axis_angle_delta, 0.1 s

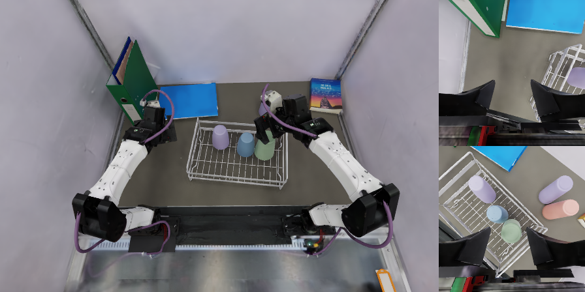R 321 -141 220, 58 49 -65, 62 -78 -2, 86. L 315 282 182, 65 21 -73, 25 -97 -6, 86. Camera -163 8 944, 49 4 -87, 0 -100 -4

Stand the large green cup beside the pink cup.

right position: 0.2 -0.6 -0.8; rotation: -0.45 0.01 -0.90 2.4; gripper: 8.6
left position: 0.0 0.0 0.0
